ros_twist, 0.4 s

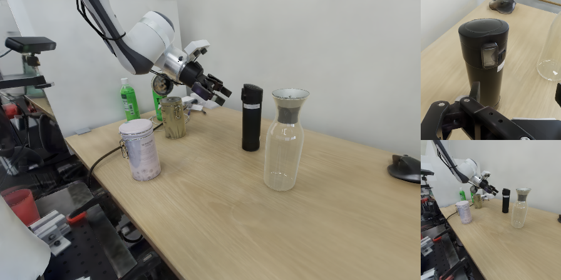R 611 70 192, 42 -73 -54, -86 -50 0, 87. Camera 122 -401 396, 58 67 -46, 74 -67 -6

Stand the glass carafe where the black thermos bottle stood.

twist: {linear: {x: -0.083, y: -0.221, z: 0.064}, angular: {x: -0.13, y: -0.09, z: 0.00}}
gripper: {position: 0.087}
